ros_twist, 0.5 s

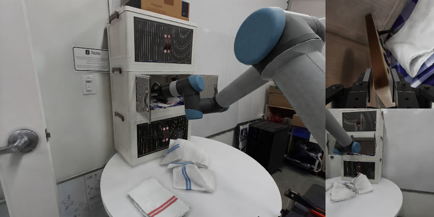R 879 61 404, 91 29 -29, -13 -45 -88, 20. Camera 130 501 538, 80 -55 -23, -57 -82 1

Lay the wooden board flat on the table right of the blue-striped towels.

twist: {linear: {x: -0.020, y: 0.009, z: -0.009}, angular: {x: -0.26, y: -0.07, z: 0.06}}
gripper: {position: 0.037}
